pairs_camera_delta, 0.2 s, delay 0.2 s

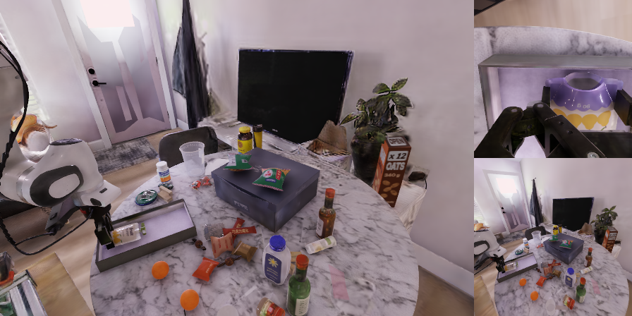R -408 261 746, 7 88 47, -44 -39 81, 66. Camera 588, -6 -88 -47

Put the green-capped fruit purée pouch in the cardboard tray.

position x=+0 y=+8 z=+10 rotation rx=+0.2 ry=+0.4 rz=+0.8 grip=-40
